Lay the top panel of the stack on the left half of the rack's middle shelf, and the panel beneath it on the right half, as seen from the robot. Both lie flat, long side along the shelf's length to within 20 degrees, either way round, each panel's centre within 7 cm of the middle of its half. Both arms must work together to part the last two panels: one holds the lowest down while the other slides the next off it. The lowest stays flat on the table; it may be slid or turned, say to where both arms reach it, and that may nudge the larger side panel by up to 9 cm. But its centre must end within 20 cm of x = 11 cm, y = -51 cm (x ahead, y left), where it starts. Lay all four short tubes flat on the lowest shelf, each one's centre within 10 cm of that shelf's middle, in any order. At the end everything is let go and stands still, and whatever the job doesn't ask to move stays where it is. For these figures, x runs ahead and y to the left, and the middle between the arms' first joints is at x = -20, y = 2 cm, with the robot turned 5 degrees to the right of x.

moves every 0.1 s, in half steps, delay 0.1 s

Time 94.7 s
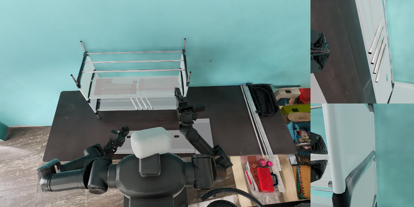C560 R529758422484530594502595470011e583779302 L443814378536542583592501460000e361743278

R493500485469510488509
R497494464484506493506
R501492447
R517506417500500500511
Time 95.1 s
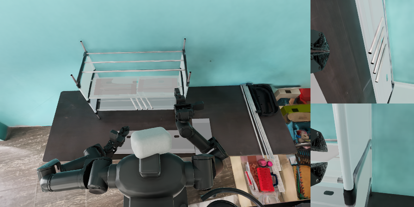C560 R529758416490543590505590458019e582777306 L443814378536542583592501460000e361743278

R530516400502500502511
R542522389502500502523e553500373
R548528386502498500518e560484355
R539522412502500500518
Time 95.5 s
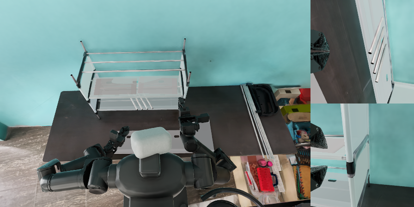C560 R536761395490540591505592461040e590777289 L443814378536542583592501460000e361743278

R528520437500500500510
R514508469500500500506
R505506487
hold
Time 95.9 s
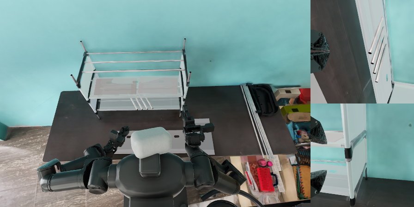C560 R539763387490540591505592460049e597773276 L443814378536542583592501460000e361743278

hold
hold
R502496502
hold
hold
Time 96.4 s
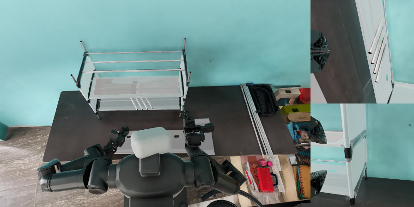C560 R540763388490540591505592460049e597773276 L443814378536542583592501460000e361743278

hold
hold
hold
hold
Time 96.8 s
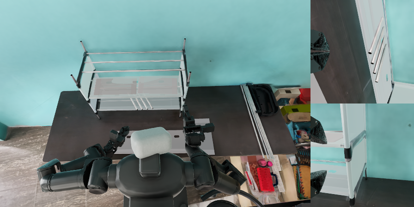C560 R540763388490540591505592460049e597773276 L443814378536542583592501460000e361743278

hold
hold
hold
hold
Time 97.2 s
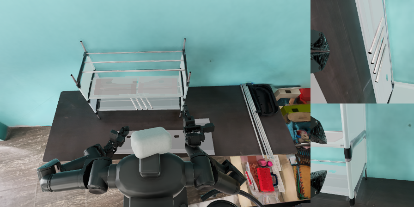C560 R540763388490540591505592460049e597773276 L443814378536542583592501460000e361743278

hold
hold
hold
hold
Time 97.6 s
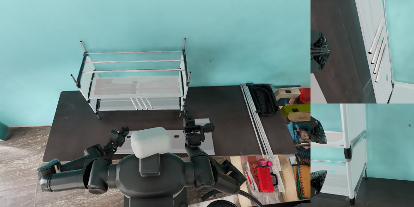C560 R540763388490540591505592460049e597773276 L443814378536542583592501460000e361743278

done
